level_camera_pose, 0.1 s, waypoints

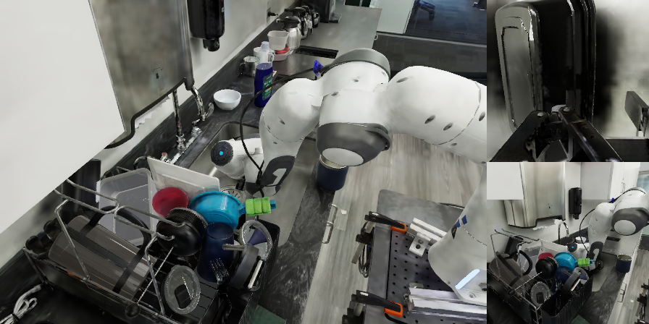R 27 803 901, 25 76 60, -28 65 -70, 55. Camera 705, 0 63 77, 100 0 0
R507701475525576560472565430055

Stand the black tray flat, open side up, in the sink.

R511696484530559575479581446043
